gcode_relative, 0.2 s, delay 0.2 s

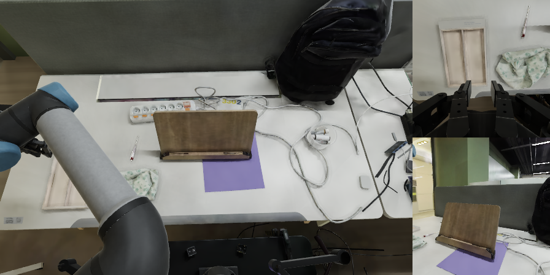R 430 544 327, 0 0 -100, -7 -100 0, 30. Camera 152 40 1021, 41 -2 -91, -4 -100 0

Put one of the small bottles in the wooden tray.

G91 G1 X34.0 Y-42.0 Z-0.3 A-0.1 B0.2 C-4.5 S29.9
